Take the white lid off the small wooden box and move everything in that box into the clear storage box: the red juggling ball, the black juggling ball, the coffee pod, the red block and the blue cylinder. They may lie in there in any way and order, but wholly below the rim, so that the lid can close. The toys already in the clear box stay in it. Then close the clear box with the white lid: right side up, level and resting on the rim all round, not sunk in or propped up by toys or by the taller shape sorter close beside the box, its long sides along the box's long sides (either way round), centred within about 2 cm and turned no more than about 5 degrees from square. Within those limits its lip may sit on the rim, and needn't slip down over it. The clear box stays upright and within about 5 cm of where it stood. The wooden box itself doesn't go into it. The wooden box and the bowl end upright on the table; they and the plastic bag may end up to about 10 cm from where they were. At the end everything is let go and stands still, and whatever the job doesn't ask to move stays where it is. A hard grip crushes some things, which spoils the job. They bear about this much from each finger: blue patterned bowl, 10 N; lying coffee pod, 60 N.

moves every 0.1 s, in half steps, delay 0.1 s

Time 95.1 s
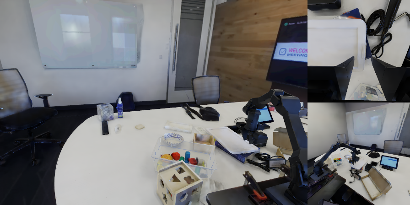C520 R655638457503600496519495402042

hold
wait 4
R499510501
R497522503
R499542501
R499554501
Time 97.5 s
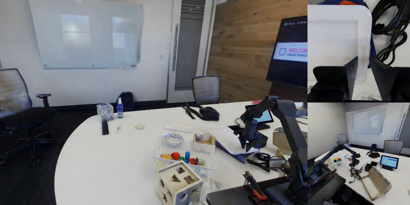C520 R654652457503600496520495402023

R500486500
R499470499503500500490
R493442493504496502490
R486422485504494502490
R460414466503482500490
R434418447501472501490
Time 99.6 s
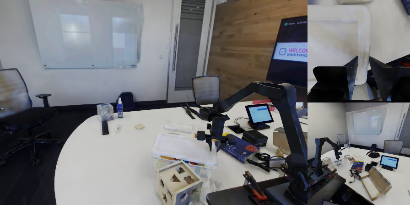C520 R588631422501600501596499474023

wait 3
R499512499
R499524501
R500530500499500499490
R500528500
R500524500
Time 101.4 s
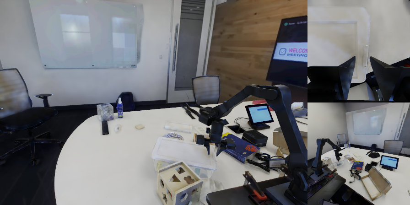C520 R588637422502600500596498474036

hold
R500488500
R497476500
R506446497
R513424496
R524416494500500500513
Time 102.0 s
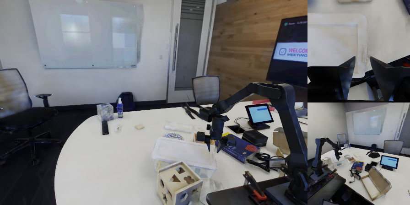C520 R588630422501600500596499473036

R531420492500500500513
R527442494500500500509
R517464495
R507486496
R501494499
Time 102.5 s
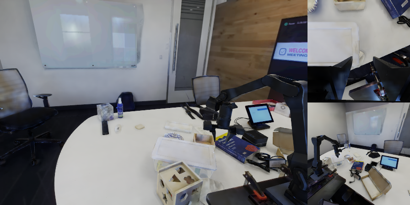C520 R593615420501600500596499473051

hold
hold
hold
hold
hold
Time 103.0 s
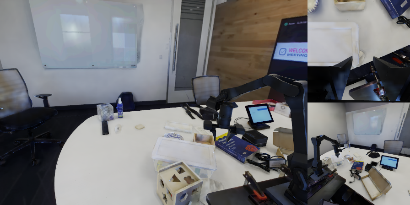C520 R593615420501600500596499473051

hold
hold
hold
hold
hold
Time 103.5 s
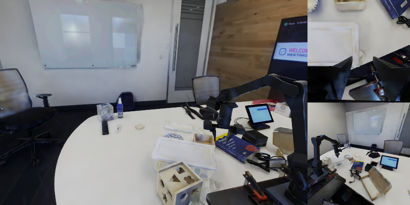C520 R593615420501600500596499473051

hold
hold
hold
hold
hold
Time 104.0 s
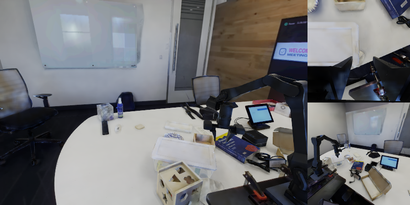C520 R593615420501600500596499473051

done
